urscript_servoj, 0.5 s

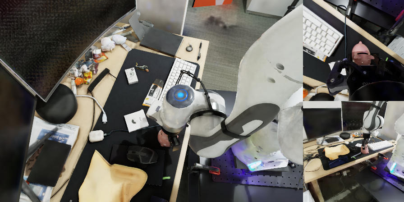R joints -15 -4 12 -167 0 164 -23, 339 -18 64, 0 0 -100, -33 94 0, 88. Camera 396 226 839, 3 -46 -89, -100 -6 0
servoj([-0.2681, -0.0692, 0.2173, -2.9192, -0.0068, 2.8620, -0.3980])
rq_move(1)

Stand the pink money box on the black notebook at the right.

servoj([-0.2777, -0.0367, 0.2189, -2.9081, -0.0358, 2.8843, -0.3870])
rq_move(127)
